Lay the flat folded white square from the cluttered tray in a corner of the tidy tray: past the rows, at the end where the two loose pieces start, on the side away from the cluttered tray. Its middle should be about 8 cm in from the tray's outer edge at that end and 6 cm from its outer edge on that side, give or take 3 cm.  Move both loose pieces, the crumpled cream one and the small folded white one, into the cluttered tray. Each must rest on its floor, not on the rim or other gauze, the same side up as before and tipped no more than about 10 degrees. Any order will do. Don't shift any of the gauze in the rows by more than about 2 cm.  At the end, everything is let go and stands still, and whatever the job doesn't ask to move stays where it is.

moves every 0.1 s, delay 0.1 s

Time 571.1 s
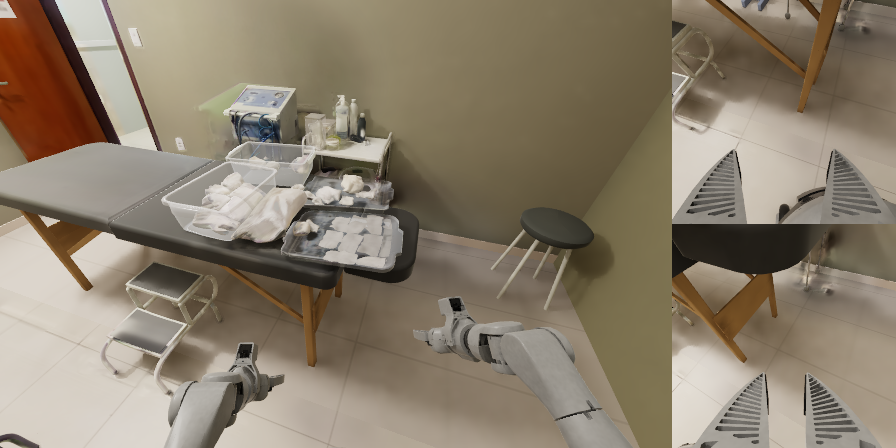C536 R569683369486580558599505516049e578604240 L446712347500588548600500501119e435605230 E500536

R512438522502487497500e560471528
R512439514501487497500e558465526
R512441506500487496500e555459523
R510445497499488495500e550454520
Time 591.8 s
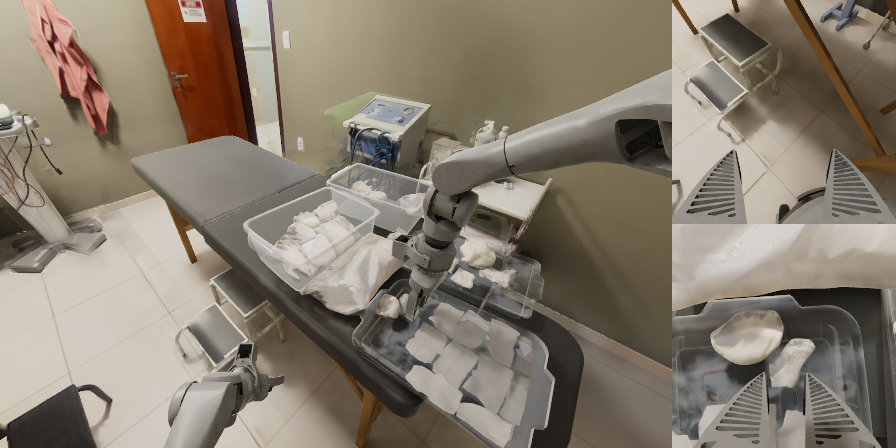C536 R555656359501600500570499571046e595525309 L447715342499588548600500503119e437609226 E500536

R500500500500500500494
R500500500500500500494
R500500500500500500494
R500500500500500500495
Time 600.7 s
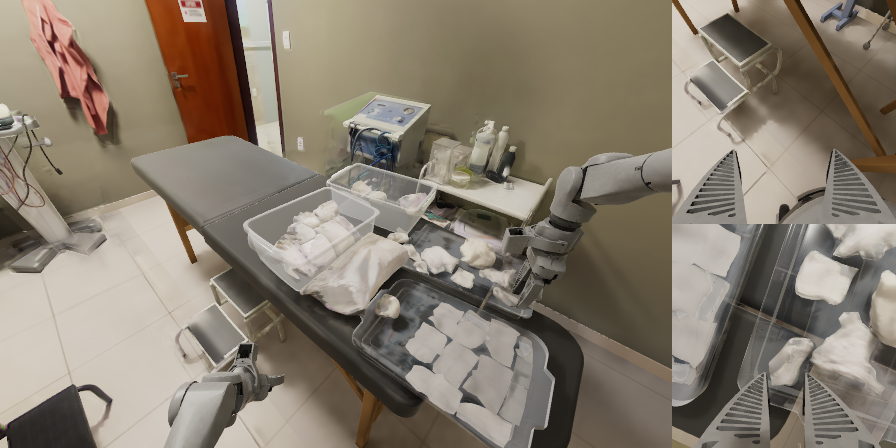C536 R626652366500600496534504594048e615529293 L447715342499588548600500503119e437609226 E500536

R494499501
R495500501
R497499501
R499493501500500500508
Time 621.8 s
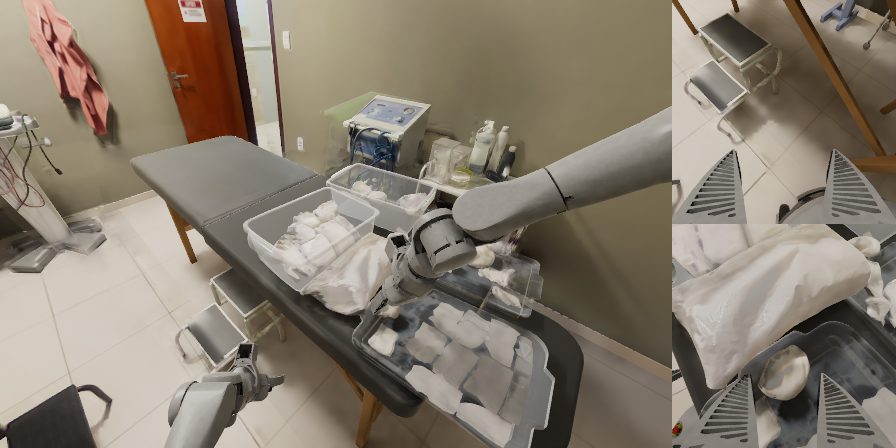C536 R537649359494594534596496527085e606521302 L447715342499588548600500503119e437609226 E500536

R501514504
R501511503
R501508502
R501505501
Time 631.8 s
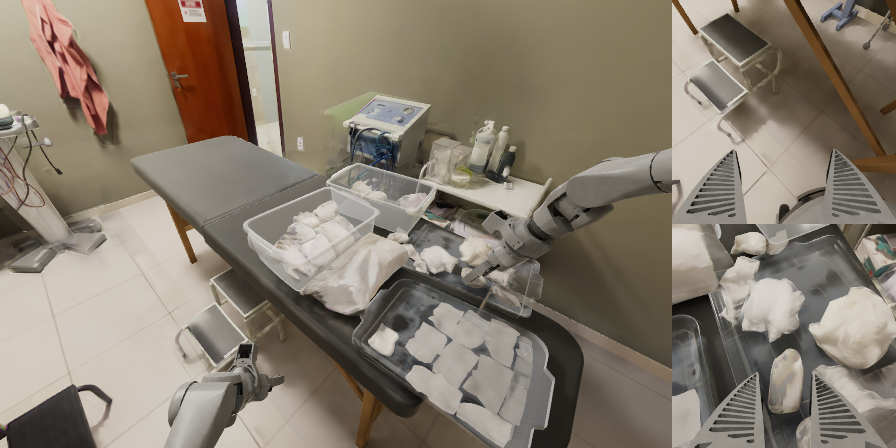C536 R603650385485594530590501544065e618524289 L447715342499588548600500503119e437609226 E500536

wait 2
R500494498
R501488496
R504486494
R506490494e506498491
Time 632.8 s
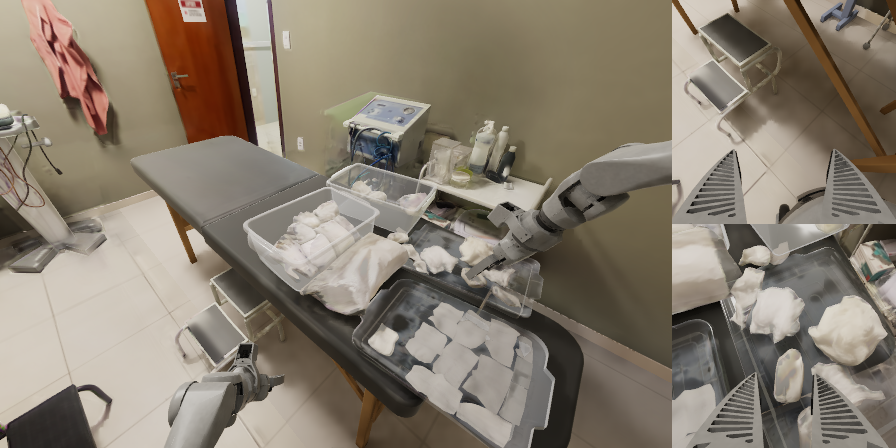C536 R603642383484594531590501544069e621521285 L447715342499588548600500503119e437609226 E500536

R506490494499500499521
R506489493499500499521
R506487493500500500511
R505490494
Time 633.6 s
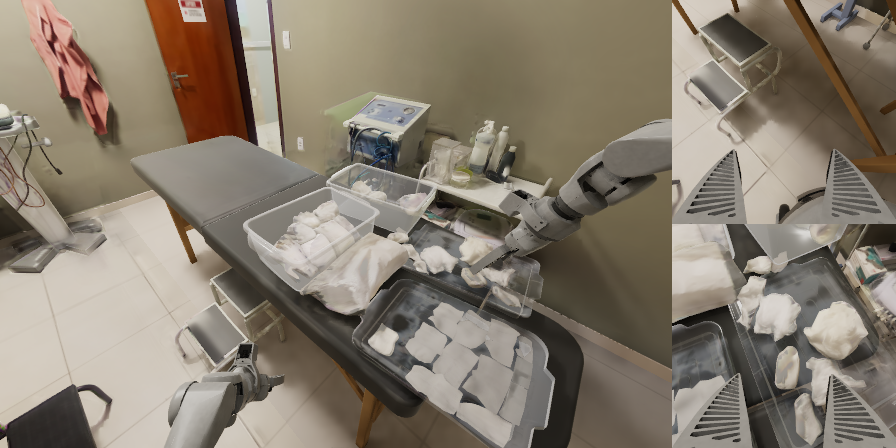C536 R605632380484594530590501544108e624516280 L447715342499588548600500503119e437609226 E500536

R504495496
R503499499
R503501499
R503501499
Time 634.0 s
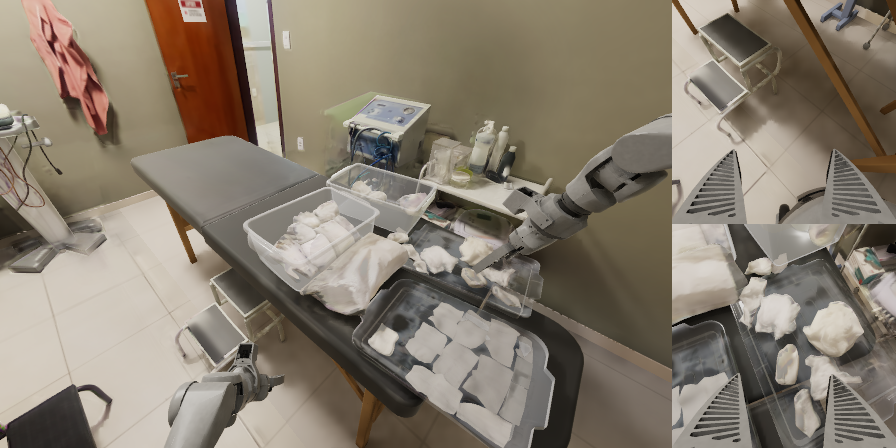C536 R606630379484594531590501544108e625517278 L447715342499588548600500503119e437609226 E500536

R503501499
R502501499
R502501499
hold
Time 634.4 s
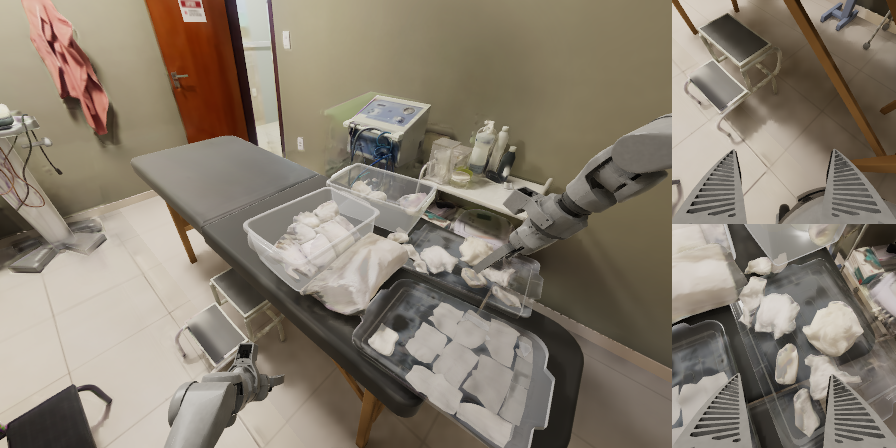C536 R606630379484594531590501544108e625517278 L447715342499588548600500503119e437609226 E500536

hold
hold
hold
hold
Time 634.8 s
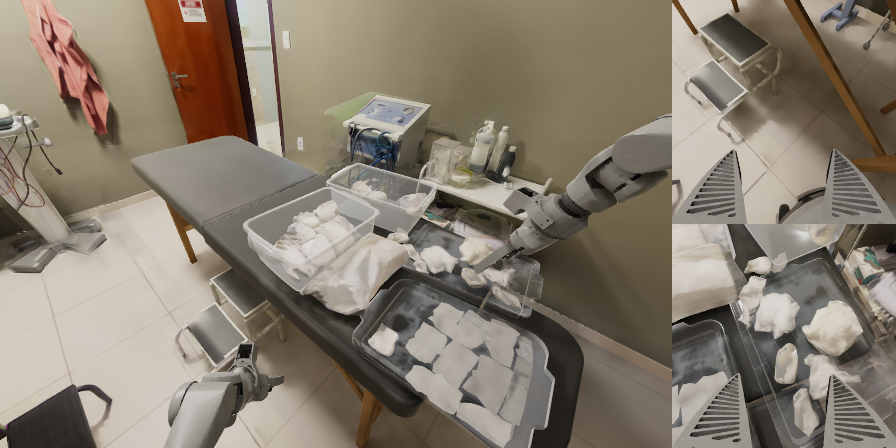C536 R606630379485594530590501544108e625517278 L447715342499588548600500503119e437609226 E500536

hold
hold
hold
hold
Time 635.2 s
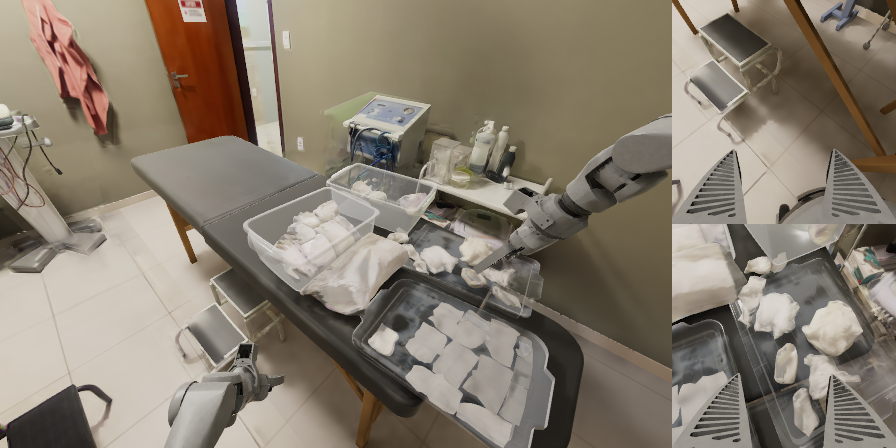C536 R606630379485594531590501544108e625517278 L447715342499588548600500503119e437609226 E500536

done
